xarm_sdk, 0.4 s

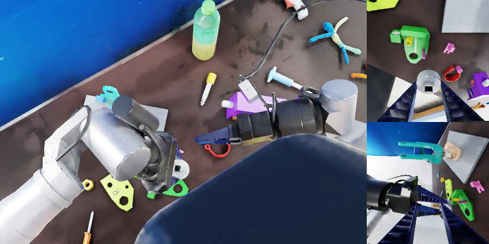R 272 -120 148, 45 88 -18, 1 -20 -98, 44. L 253 -49 97, -16 -26 -95, 76 -64 5, 44. Camera 136 6 878, 25 -15 -96, -52 -85 0
right.set_servo_cartesian([272.5, -120.3, 148.0, -100.3, -5.4, -26.0])
right.set_gripper_position(362)
left.set_servo_cartesian([253.3, -49.3, 97.1, 177.2, 17.7, 49.1])
left.set_gripper_position(360)

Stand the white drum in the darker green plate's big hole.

right.set_servo_cartesian([273.5, -135.7, 147.4, -111.0, -9.8, -20.9])
right.set_gripper_position(245)
left.set_servo_cartesian([232.0, -32.9, 53.6, 179.2, 15.4, 42.4])
left.set_gripper_position(0)
